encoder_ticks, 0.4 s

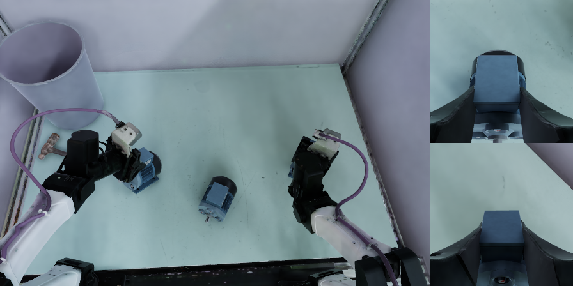R joints 16 78 29 30 40 11, 374 -305 144, 88 -42 -22, -42 -91 2, 44. L joints -9 69 41 -11 23 18, 319 198 138, 65 -51 -56, -61 -79 0, 44. Camera -41 -21 926, 47 0 -88, 4 -100 2
2229,2931,2383,2390,2504,2171,44,1944,2830,2516,1920,2311,2251,44

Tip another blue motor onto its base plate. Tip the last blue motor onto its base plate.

2309,2891,2272,2466,2572,2189,42,2020,2652,2246,2208,2383,2153,42
